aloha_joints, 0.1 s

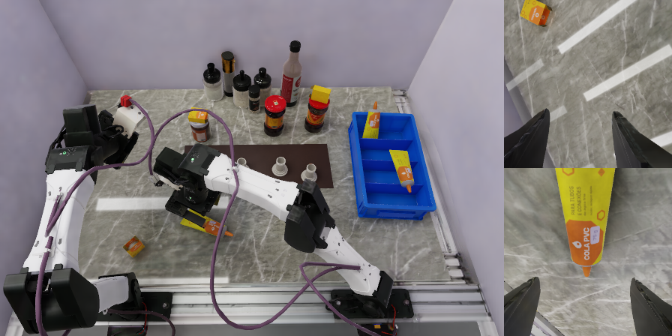R joints 63 137 135 -78 1 -2, 215 118 105, 8 17 -98, 91 -42 0, 66. L joints 6 69 67 -39 10 41, 342 332 234, 76 -10 -64, -45 -79 -41, 49. Camera -181 1 957, 53 -1 -85, -1 -100 0
[0.100, 1.212, 1.165, -0.672, 0.173, 0.712, 0.59, 1.094, 2.393, 2.360, -1.358, 0.012, -0.033, 0.80]

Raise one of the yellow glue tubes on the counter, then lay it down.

[0.100, 1.212, 1.165, -0.672, 0.173, 0.712, 0.58, 1.092, 2.385, 2.130, -1.107, 0.004, -0.034, 0.79]
